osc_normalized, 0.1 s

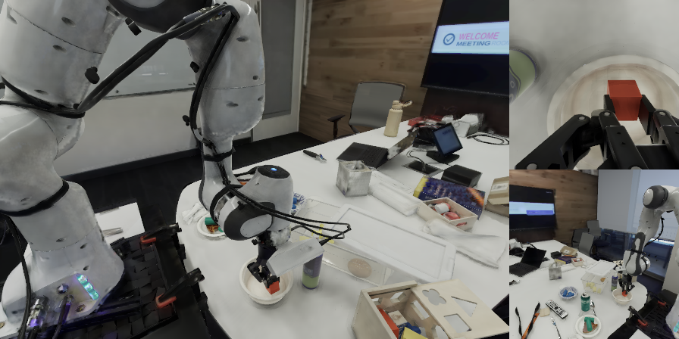R 404 -135 69, 2 0 -100, -100 2 -2, 28. Camera 136 -516 652, 45 77 -46, 86 -51 -2

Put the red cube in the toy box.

[0.050, -0.075, 0.106, 0.001, -0.009, -0.073, 1.00]
